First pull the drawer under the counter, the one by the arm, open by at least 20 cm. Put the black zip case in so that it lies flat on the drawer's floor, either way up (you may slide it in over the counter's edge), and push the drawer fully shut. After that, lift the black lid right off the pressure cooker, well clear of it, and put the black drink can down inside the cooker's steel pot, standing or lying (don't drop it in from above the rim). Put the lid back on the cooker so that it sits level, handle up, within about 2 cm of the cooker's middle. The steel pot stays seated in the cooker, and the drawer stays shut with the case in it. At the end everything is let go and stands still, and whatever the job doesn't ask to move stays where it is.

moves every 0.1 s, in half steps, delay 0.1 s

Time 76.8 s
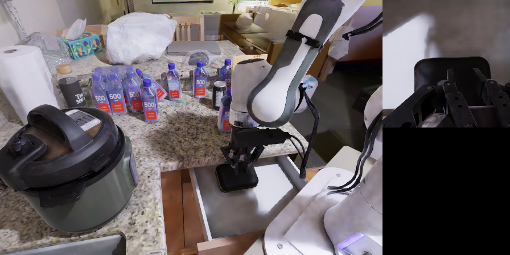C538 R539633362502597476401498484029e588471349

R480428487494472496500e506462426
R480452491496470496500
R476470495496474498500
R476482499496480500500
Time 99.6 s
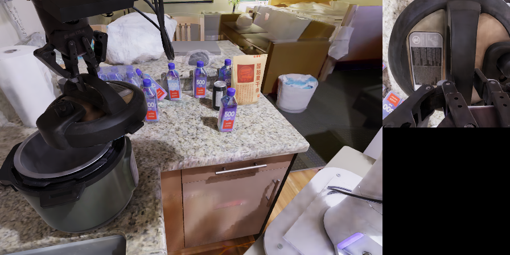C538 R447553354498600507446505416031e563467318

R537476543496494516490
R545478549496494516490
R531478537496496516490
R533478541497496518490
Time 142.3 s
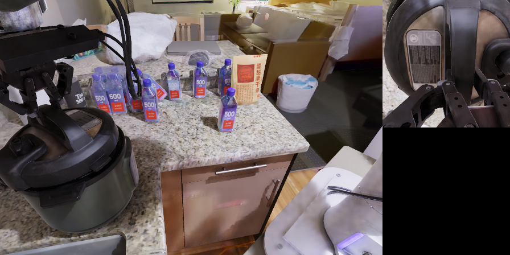C538 R429563335490599505447499415039e553473321

R500492504500498498531
R500450504500498500522
R502410502500498500513
R522384489
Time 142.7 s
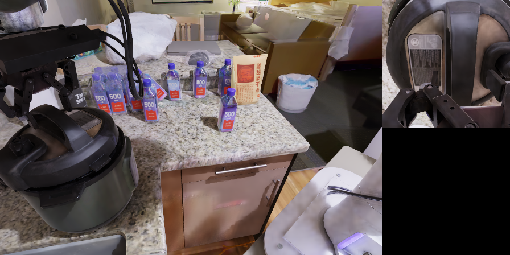C538 R431560335491599506447500416070e555472320

R541372473
R535406469
R523444473494496500500
R509482482494496500500
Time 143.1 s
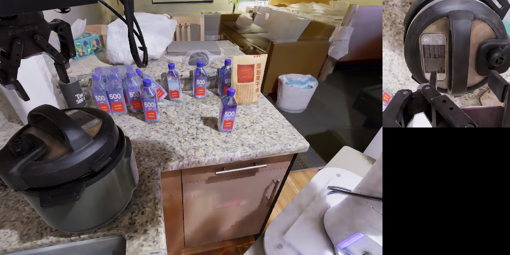C538 R436544333490599509446502416070e561468317

R498504490492496498500
R492508492492496498500
R490504492492496500500
R488500494494496500500
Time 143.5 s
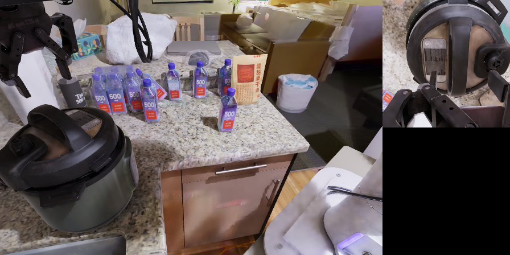C538 R437544331491599508446502416070e563467316

R488500498494496500500
R488498502
R488498502
R490496502
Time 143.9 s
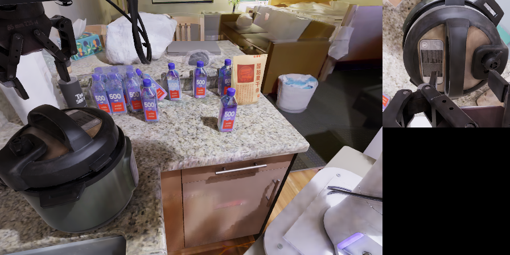C538 R436545331491599506447500415070e562468317

R494498498
hold
hold
hold
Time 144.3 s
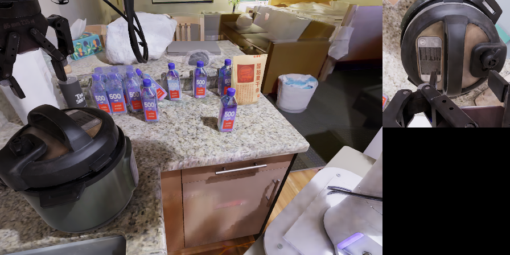C538 R435544331491599505448499415070e561468317

hold
R504500502
hold
hold
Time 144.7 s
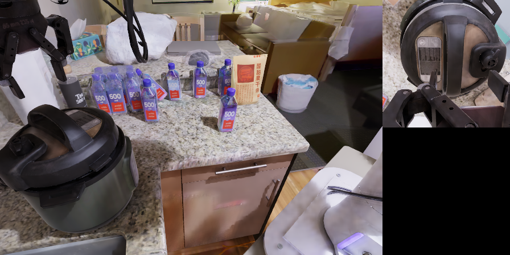C538 R435544331491599505448499415070e561468317

hold
hold
hold
hold
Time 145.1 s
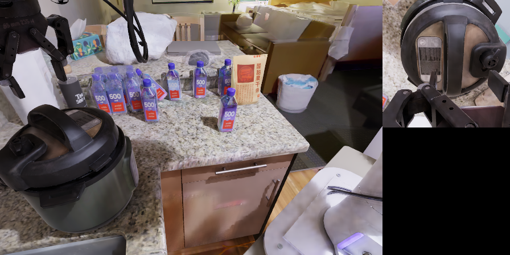C538 R435544331491599505448499415070e561468317

hold
hold
hold
hold
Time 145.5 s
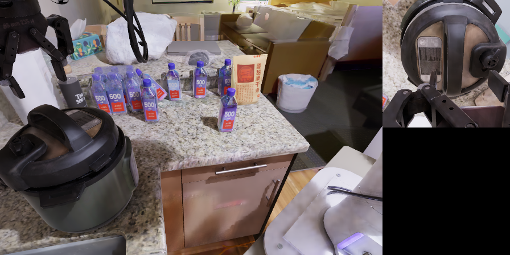C538 R435544331491599505448499415070e561468317

done
